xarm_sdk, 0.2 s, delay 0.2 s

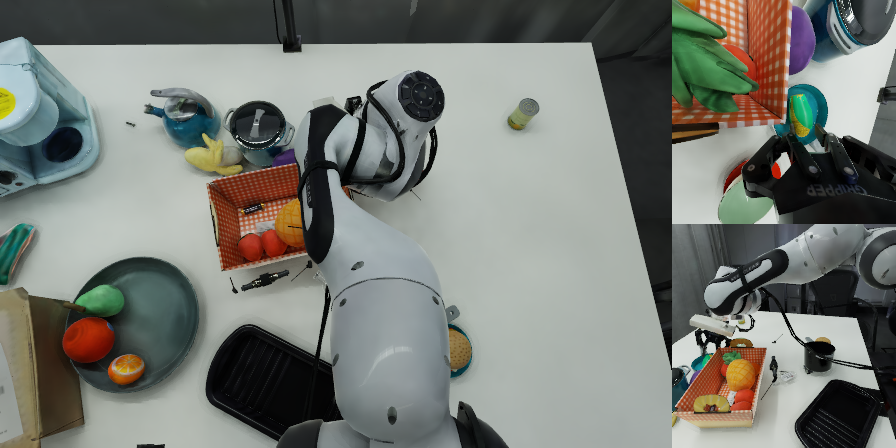R 860 -77 40, 35 20 -91, 91 13 38, 41. Camera 450 0 782, 29 -3 -96, -11 -99 0
arm.set_servo_cartesian([860.0, -77.3, 39.8, 157.3, -7.9, 101.5])
arm.set_gripper_position(396)

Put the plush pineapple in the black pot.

arm.set_servo_cartesian([843.2, -81.2, 107.2, 158.2, -7.4, 101.7])
arm.set_gripper_position(393)
